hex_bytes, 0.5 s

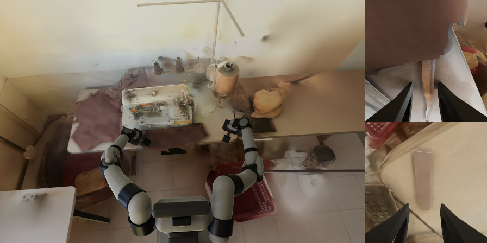R 288 1254 636, 11 97 23, -90 0 43, 36. L -347 1291 577, -13 99 6, -43 0 -90, 28. Camera 1304, -2 87 49, 100 2 0

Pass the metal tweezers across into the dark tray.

9798845DA6D1A699DF99F8017F27F781A7F67FBFFF
